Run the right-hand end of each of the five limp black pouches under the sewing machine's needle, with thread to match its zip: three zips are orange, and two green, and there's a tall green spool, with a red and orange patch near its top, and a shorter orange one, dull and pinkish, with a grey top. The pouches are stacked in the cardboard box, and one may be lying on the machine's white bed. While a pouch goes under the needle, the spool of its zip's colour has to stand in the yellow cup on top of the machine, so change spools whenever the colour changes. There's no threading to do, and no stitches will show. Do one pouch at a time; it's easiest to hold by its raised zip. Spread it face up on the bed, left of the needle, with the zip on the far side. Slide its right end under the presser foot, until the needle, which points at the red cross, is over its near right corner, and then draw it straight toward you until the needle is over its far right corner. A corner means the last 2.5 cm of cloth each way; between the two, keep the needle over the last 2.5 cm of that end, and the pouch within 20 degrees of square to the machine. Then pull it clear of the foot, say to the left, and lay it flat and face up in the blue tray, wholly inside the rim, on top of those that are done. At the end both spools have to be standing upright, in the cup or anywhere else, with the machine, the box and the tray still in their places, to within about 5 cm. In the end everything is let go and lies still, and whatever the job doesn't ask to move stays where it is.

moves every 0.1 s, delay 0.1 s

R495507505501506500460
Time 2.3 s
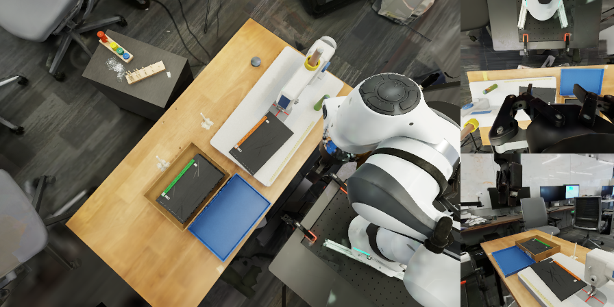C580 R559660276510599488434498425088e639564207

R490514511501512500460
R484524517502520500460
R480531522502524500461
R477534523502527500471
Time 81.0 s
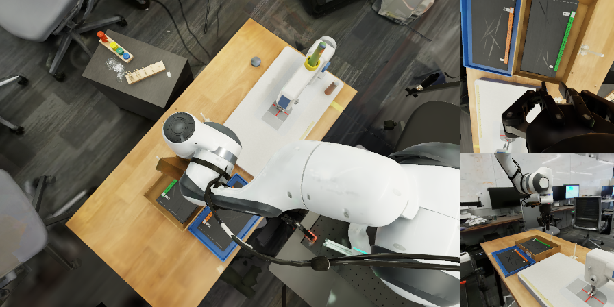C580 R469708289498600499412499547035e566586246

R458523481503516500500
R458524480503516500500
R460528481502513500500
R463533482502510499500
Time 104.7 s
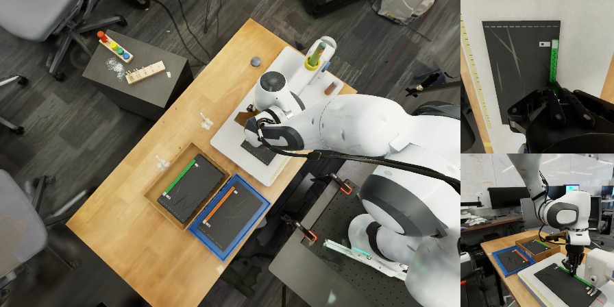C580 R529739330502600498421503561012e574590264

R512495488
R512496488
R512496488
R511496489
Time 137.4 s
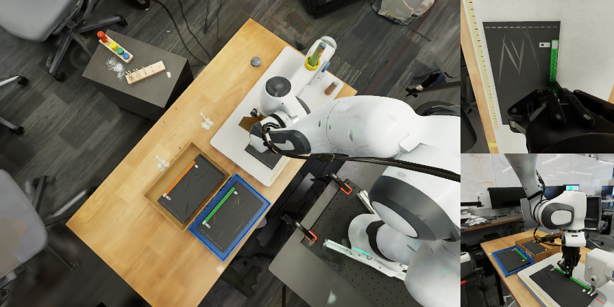C580 R532739326502600497420503560012e576587263

R505496496502501502490
R504496496
R503496498
R500497499
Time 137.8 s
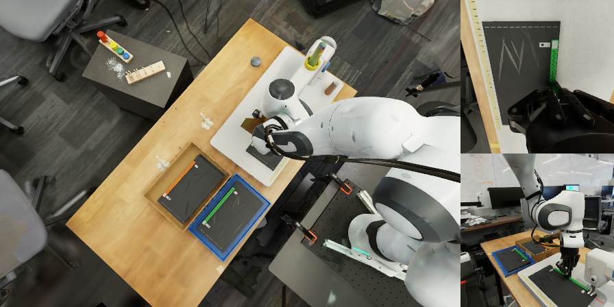C580 R533739325501600498420502561012e576587263

R499497500
R498499501
R498500501
R498501501
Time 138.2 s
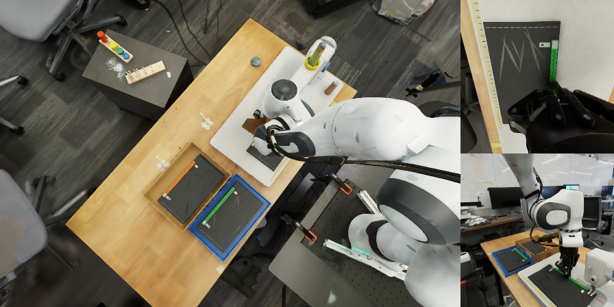C580 R534738325500600499421501561012e577585262

R498501501
R498501501
R499501502
R499501502
R500501502
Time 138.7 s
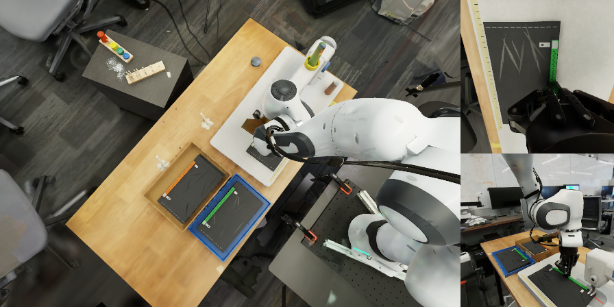C580 R534738325500600499421501561012e577585262

R500501502
R500501502
R500501502
R500501502
R500501502
R500501502
R500501502
R500501502
R500501502
R494501492
R489501482
R482500469
R478499460
R484482461
R491465465
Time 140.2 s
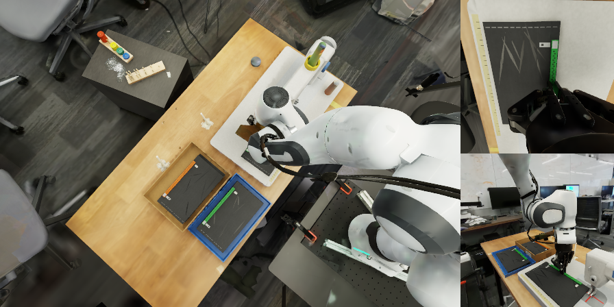C580 R527738318500600499419501559012e575585259

R501441473
R509422477
R515411477
R517432479498502499490
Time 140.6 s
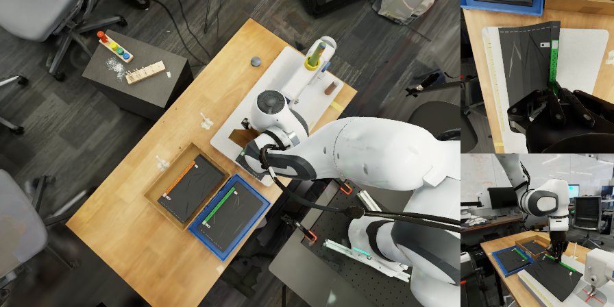C580 R522725314499600501420499560012e578578251

R518433476498502499490
R517443467498502498490
R513446459499501497490
R508458450499502498490
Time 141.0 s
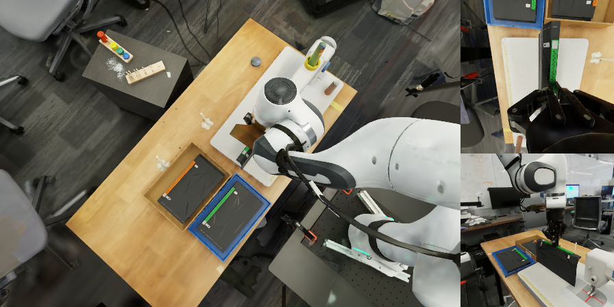C580 R523706310498600500420499560012e591569243

R506470445499502498490
R506484443499502498490
R506492443500502497490
R505497443500502497490
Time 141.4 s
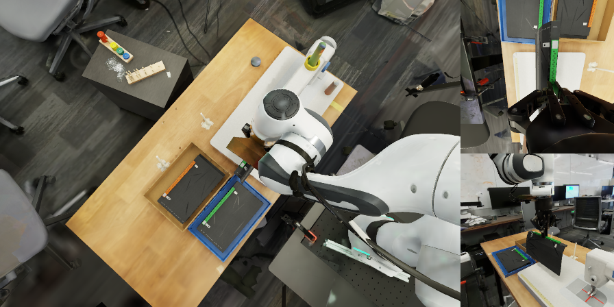C580 R520697296498600499420499561012e599564237

R503498445501503497490
R502497446501503498490
R501497448502503499490
R501497449502502499490
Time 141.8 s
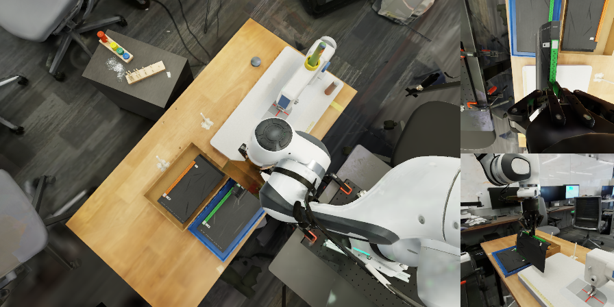C580 R518698282499600498421501562012e601563234

R500497450502502500490
R500497451502502500490
R499497452503503500490
R499498452503503500490
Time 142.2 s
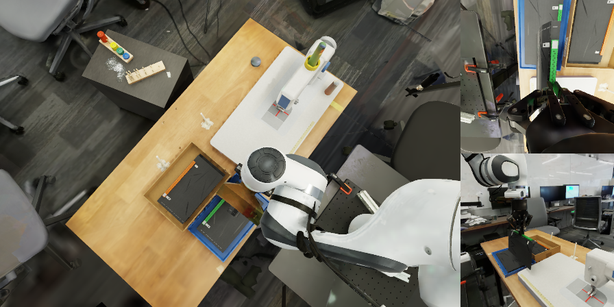C580 R516698267501600497422502562012e603563231

R498498452503503501490
R498498453503503501490
R498498454503503501490
R498498454503502501490
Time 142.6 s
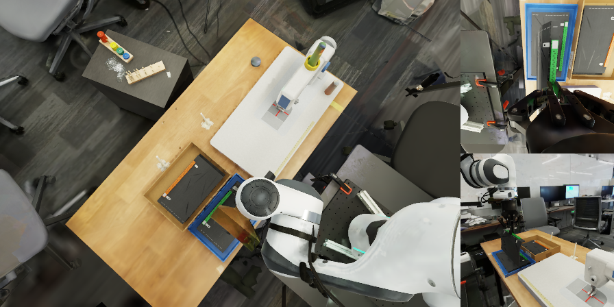C580 R512699251501600497423502564012e603562228

R498499454503502501490
R497504456503502501490
R495508457502502501490
R494521469502502500490
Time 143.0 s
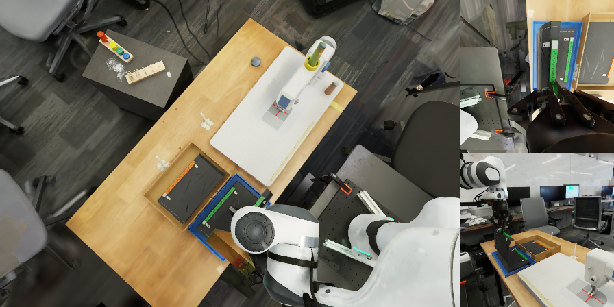C580 R509699236501600498423502564012e602562225

R492534479502502500490
R490543494
R487548505
R481547514
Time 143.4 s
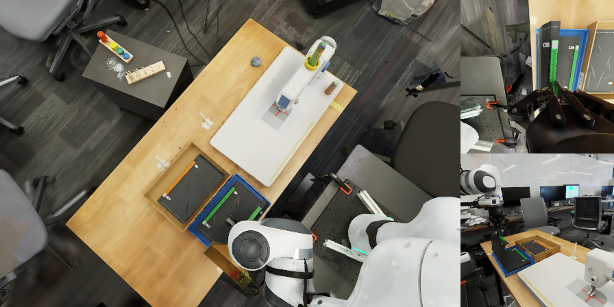C580 R507707229500600498424501565012e595564225

R475543520
R471540526
R469538528
R469538528
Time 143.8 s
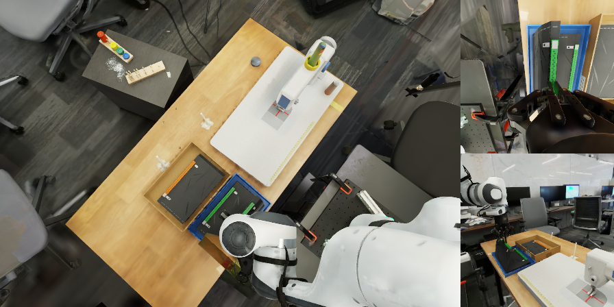C580 R502719234500600499425501566012e582570227

R470538527
R478529519
R480526517
R482523515
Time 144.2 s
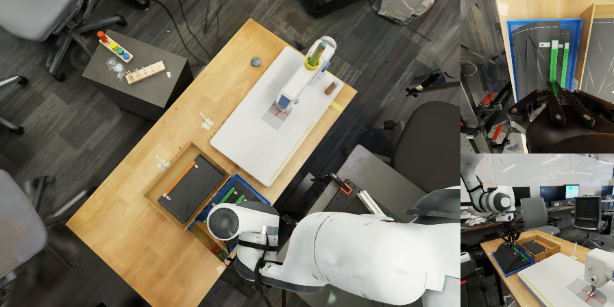C580 R494728241501600499426501567012e571577230

R483521515
R486517513
R488515512
R490513510
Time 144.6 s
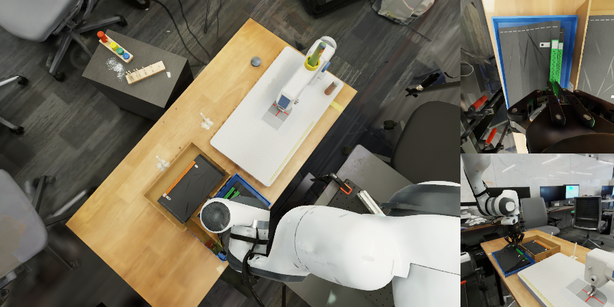C580 R490734244501600499426501567012e566582232

R492512509
R493511508
R495511507
R496511506
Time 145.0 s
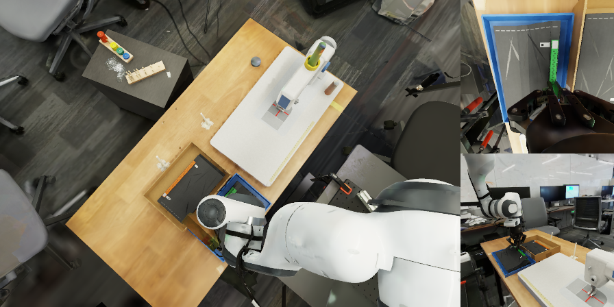C580 R487737246501600499426501567012e563585233

R496511506
R497510505
R498507505
R499505504
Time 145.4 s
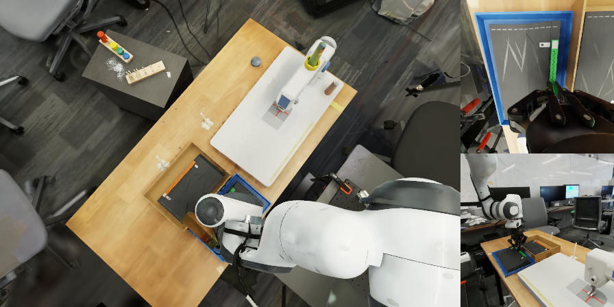C580 R486739247501600499426501567012e561587234

R500503503
R501502503
R501501502
R501501502
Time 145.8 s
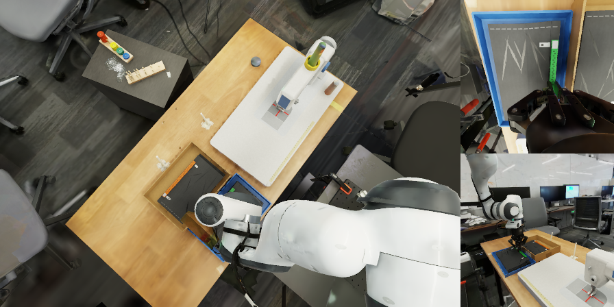C580 R486740247501600499426501567012e561588234

R501501502
hold
R501501499
R501501497
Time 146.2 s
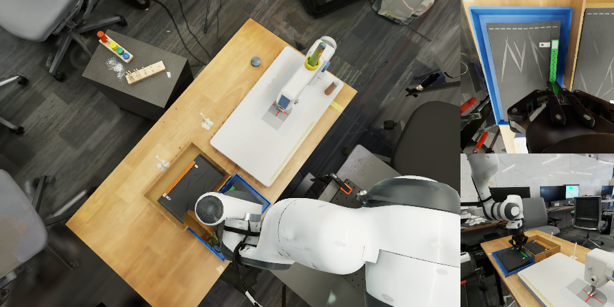C580 R486740248501600500425500566012e561588234

R501500497
R501500497
hold
hold
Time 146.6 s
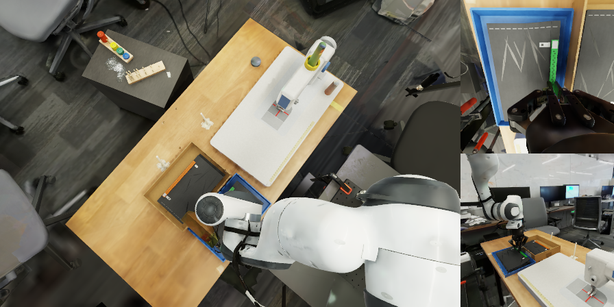C580 R486740248501600500424501565012e561588235

hold
hold
R501498500500501500514
R501497500500501500510
R501486500500498500510
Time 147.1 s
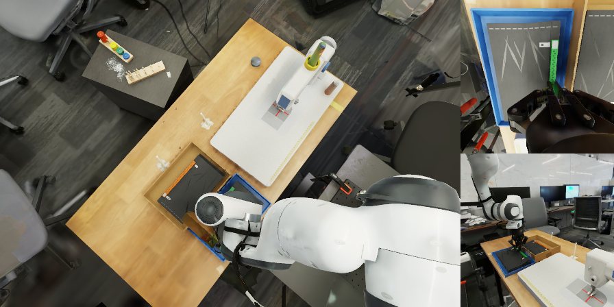C580 R486740248501600500424501565012e561588235

R501476500500495500500
R507458508500489500500
R515444516500485499500
R530439531500482498500
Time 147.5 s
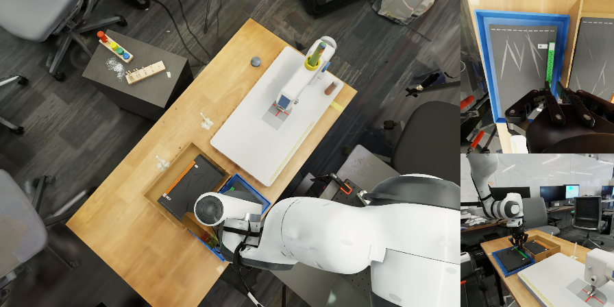C580 R484735249499600500421499561022e564585235

R541438542500480497500
R548442549500479497500
R551446550500478497500
R551448549500478497500
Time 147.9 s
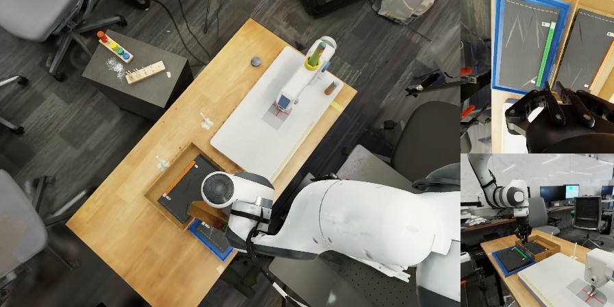C580 R490722260498600500412498547022e574577238

R550449546500478497500
R549449544499478498500
R548449544499478498500
R547449544498478498500
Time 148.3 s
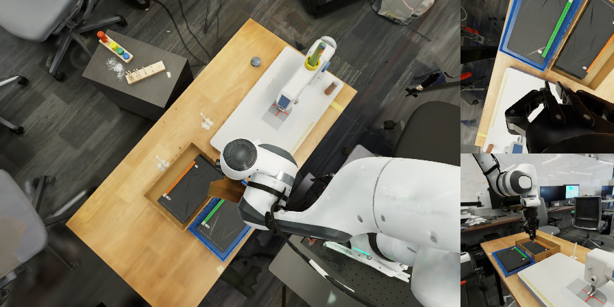C580 R504707280499600502403499523022e588569239

R546449544498478498500
R545449544498478499500
R544450543497478499500
R543450543497479499500
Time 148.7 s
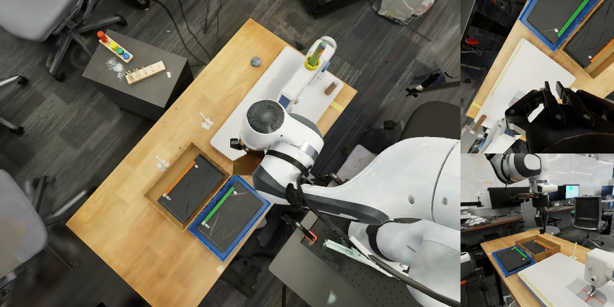C580 R515695295500600503400500504022e598565238

R540450543497479499500
R538449544497479500500
R536449545496478500500
R535451544496479500500
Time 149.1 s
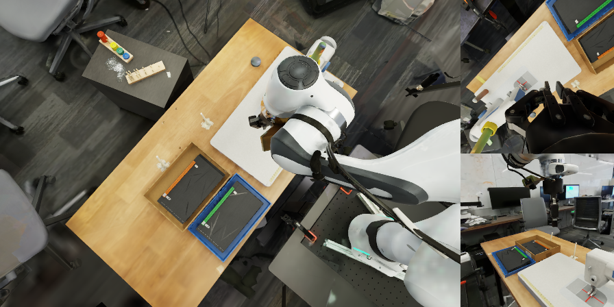C580 R529680312501600504402501479022e607562236

R533452543496479500500
R528458538496481500500
R523463533496483500500
R520470530496485500533
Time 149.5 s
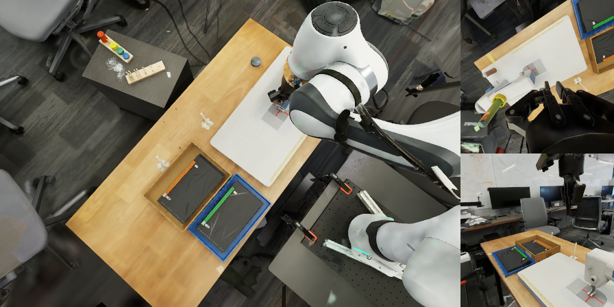C580 R540668327501600504408502460022e611562237

R519475529496486500534
R519481531496487501530
R520485534496487501521
R520491536496487500512
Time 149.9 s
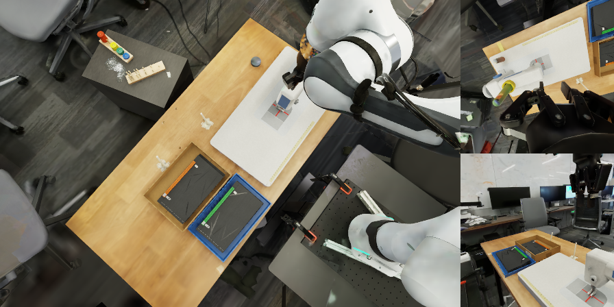C580 R547662336501600504414503449044e612562238

R520494538496487500500
R519497538496486500500
R519498539496486500500
R519498539496486500500
